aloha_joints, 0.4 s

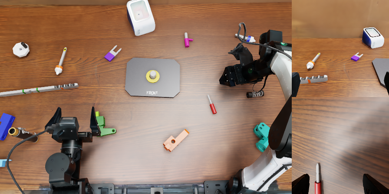R joints -13 112 83 -60 -22 -24, 375 -265 75, 10 35 -93, 21 -92 -33, 62. L joints 4 1 2 -6 4 0, 244 248 178, 100 -1 -10, -1 -100 -1, 98. Camera 49 44 896, 31 -1 -95, -2 -100 0
[0.068, 0.025, 0.030, -0.101, 0.071, 0.000, 0.99, -0.218, 1.962, 1.447, -1.056, -0.382, -0.418, 0.63]

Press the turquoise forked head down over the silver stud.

[0.068, 0.025, 0.030, -0.101, 0.071, 0.000, 0.99, -0.315, 1.888, 1.478, -1.144, -0.337, -0.308, 0.63]
